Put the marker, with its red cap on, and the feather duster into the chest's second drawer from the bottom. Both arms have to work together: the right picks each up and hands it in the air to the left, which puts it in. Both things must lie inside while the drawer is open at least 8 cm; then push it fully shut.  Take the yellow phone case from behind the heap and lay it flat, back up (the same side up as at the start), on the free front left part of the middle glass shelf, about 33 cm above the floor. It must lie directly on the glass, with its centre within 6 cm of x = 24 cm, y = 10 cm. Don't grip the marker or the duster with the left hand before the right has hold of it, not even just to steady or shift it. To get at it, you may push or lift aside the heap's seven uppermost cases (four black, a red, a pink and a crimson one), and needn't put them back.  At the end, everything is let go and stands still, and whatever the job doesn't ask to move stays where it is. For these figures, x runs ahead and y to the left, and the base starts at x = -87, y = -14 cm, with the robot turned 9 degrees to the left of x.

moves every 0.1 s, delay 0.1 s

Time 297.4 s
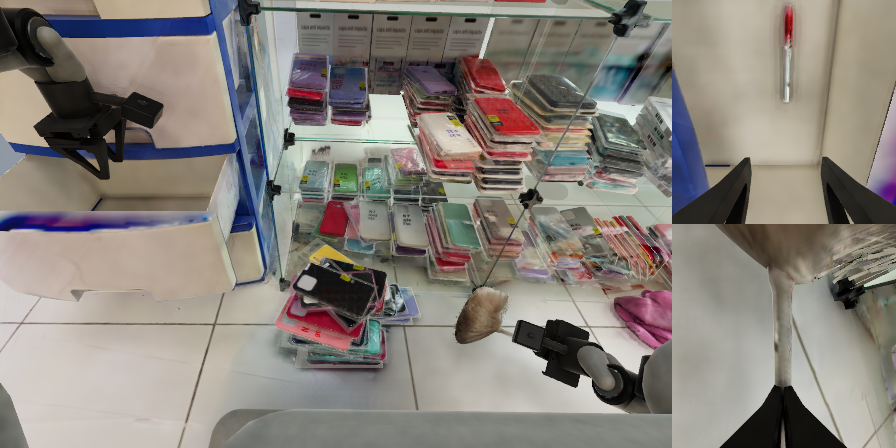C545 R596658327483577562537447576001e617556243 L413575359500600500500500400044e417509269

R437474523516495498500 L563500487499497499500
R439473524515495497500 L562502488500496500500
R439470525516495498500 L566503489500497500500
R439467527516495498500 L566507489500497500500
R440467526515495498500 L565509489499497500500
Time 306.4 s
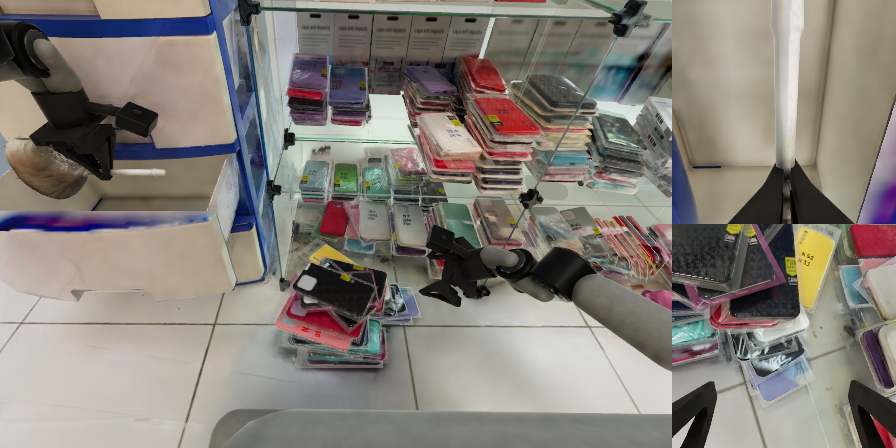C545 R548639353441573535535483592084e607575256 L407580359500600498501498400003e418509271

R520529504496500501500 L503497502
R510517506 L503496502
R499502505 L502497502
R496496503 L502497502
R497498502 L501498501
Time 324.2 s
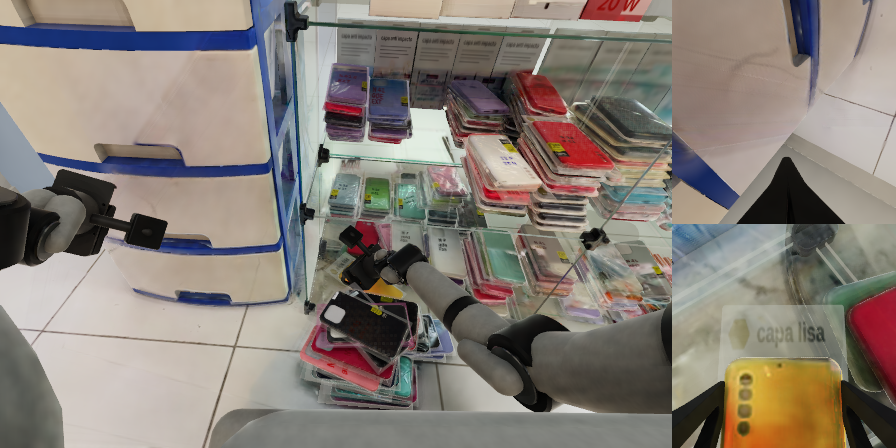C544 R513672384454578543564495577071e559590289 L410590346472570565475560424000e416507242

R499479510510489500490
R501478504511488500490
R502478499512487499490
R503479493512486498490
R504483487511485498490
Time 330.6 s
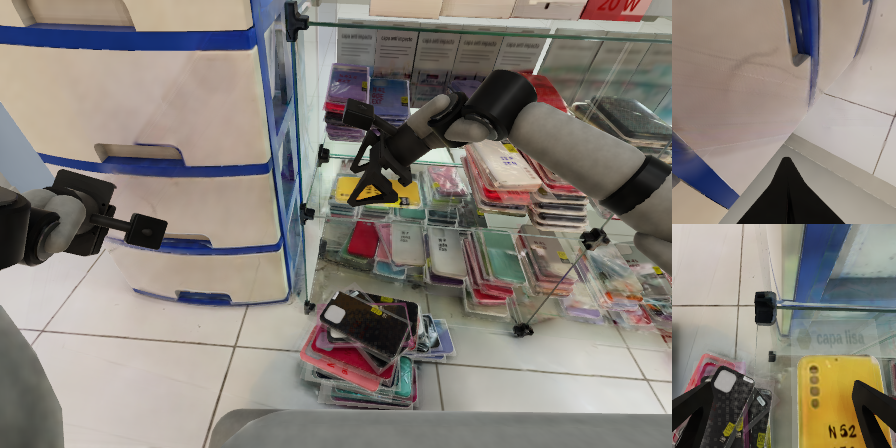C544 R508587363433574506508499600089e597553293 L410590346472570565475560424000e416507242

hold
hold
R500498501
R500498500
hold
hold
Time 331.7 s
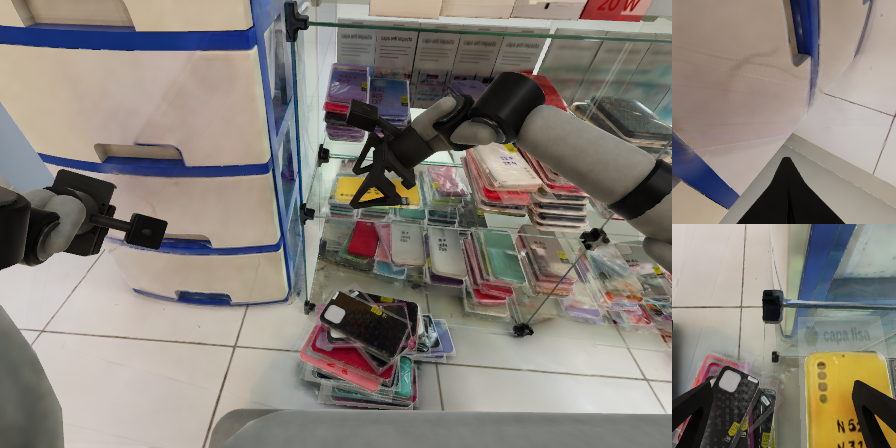C544 R509587362432573506508499600089e598553292 L410590346472570565475560424000e416507242

hold
hold
hold
hold
hold
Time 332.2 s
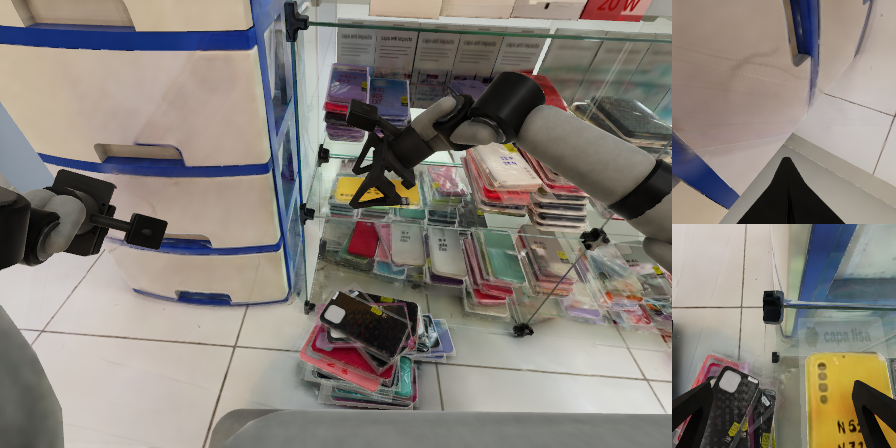C544 R509587362432573506508499600089e598553292 L410590346472570565475560424000e416507242

hold
hold
hold
hold
hold
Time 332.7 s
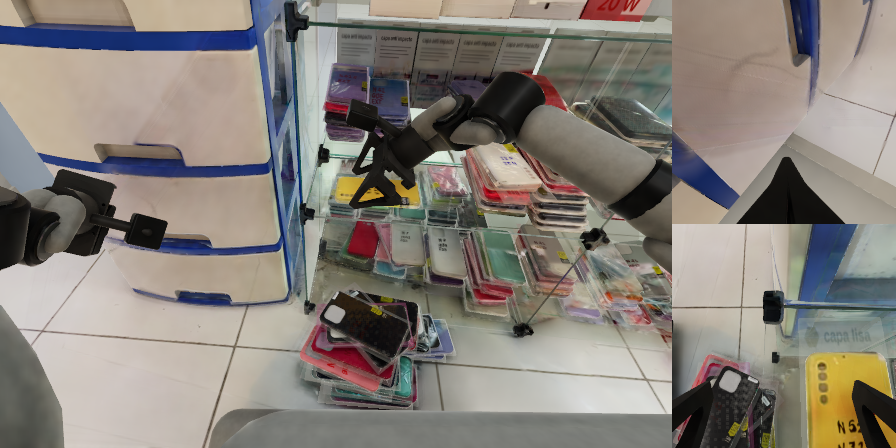C544 R509587362432573506508499600089e598553292 L410590346472570565475560424000e416507242

done
